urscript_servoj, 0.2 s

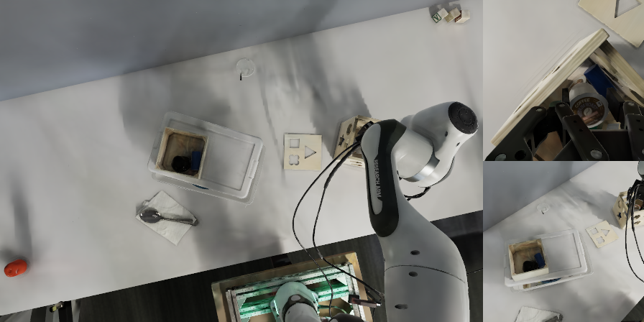R joints -20 18 -14 -104 11 115 32, 513 -308 107, -6 14 -99, 94 34 -1, 47. Camera 519 84 963, 4 0 -100, -21 -98 -1
servoj([-0.3554, 0.3166, -0.2425, -1.8204, 0.1872, 2.0060, 0.5550])
rq_move(118)

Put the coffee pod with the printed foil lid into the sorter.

servoj([-0.3540, 0.3256, -0.2454, -1.8103, 0.1992, 2.0036, 0.5519])
rq_move(233)
